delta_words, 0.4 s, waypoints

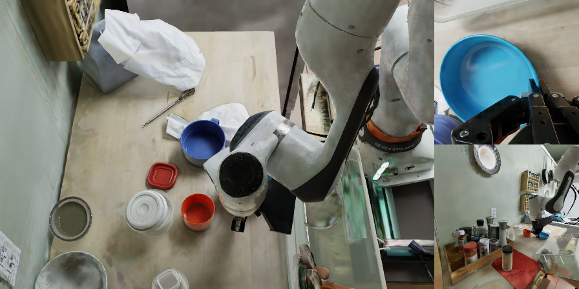R 54 981 444, 6 96 27, -20 28 -94, 4. Camera 1012, 0 85 53, 100 0 0

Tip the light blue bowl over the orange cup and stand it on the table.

R left 1 down 2 near 1 ccw 1 close 4
